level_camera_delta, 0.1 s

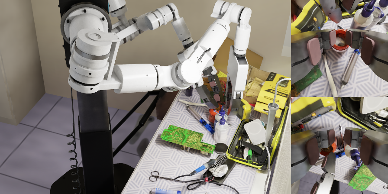R 362 1229 1559, -1 100 2, 2 2 -100, 33. L 311 1229 1603, 45 82 -35, -61 0 -79, 35. Base. Camera 1310, 0 60 80, 100 0 0

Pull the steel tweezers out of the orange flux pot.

R500502499500500500499 L500500500500500500499 B500500500
